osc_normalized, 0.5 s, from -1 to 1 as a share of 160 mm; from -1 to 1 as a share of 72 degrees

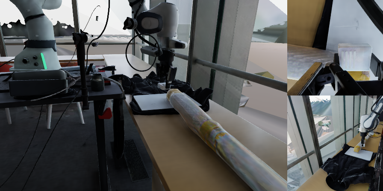R 546 -238 118, -1 1 -100, -18 98 1, 50. Camera 243 -1041 357, 23 92 -32, 97 -24 1

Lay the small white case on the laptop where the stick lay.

[-0.005, -0.014, -0.414, 0.000, 0.000, 0.000, 0.76]
